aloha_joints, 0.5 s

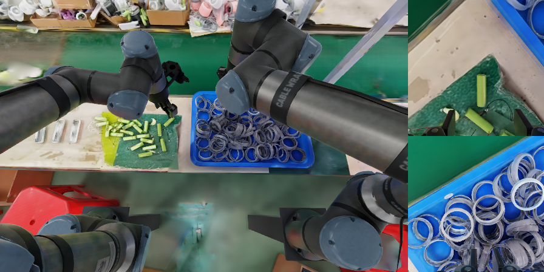R joints -46 -96 -108 -66 90 74, 454 -98 176, 0 0 -100, -50 -87 0, 19. L joints -98 -93 -123 -54 90 32, 417 151 109, 0 0 -100, -65 -76 0, 63. Camera 69 3 747, 36 0 -93, 1 -100 0
[-1.716, -1.625, -2.140, -0.948, 1.568, 0.559, 0.72, -0.807, -1.672, -1.892, -1.148, 1.573, 1.284, 0.22]

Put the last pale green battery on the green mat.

[-1.717, -1.608, -2.123, -0.983, 1.568, 0.558, 1.00, -0.807, -1.672, -1.892, -1.148, 1.573, 1.284, 0.22]
